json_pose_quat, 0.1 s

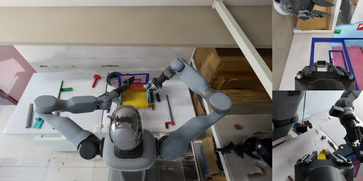R 417 -117 292, -26 67 -69, 65 65 39, 22. L 526 -11 312, 75 -66 0, 0 1 -100, 25. Camera -174 -43 1177, 56 1 -83, 1 -100 -1
{"right": {"position": [0.417, -0.117, 0.292], "rotation": [0.246, -0.287, -0.874, -0.304], "gripper": 0.022}, "left": {"position": [0.526, -0.011, 0.312], "rotation": [0.296, -0.289, 0.647, -0.640], "gripper": 0.025}}

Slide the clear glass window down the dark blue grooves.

{"right": {"rotation": [0.246, -0.288, -0.874, -0.304], "gripper": 0.023}, "left": {"position": [0.526, -0.011, 0.307], "rotation": [0.295, -0.289, 0.647, -0.641], "gripper": 0.000}}
